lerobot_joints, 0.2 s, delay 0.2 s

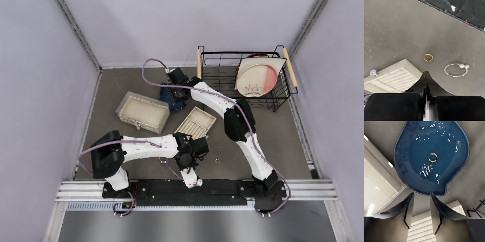R joints 42 135 122 -40 5 15, 433 76 94, 48 34 -81, 44 -89 -10, 30. L joints -72 94 62 -54 1 87, 126 38 66, -2 -7 -100, -37 93 -6, 0. Camera -160 18 946, 48 3 -88, 0 -100 -3
{"right_j1.pos": 41.7, "right_j2.pos": 135.1, "right_j3.pos": 121.7, "right_j4.pos": -39.9, "right_j5.pos": 4.8, "right_j6.pos": 15.2, "right_grip.pos": 34, "left_j1.pos": -71.7, "left_j2.pos": 94.3, "left_j3.pos": 62.0, "left_j4.pos": -54.4, "left_j5.pos": 1.1, "left_j6.pos": 87.1, "left_grip.pos": 0}

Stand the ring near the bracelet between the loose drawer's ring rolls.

{"right_j1.pos": 41.9, "right_j2.pos": 134.6, "right_j3.pos": 121.4, "right_j4.pos": -39.3, "right_j5.pos": 5.4, "right_j6.pos": 15.6, "right_grip.pos": 34, "left_j1.pos": -66.0, "left_j2.pos": 98.9, "left_j3.pos": 63.4, "left_j4.pos": -53.1, "left_j5.pos": 4.9, "left_j6.pos": 78.0, "left_grip.pos": 0}
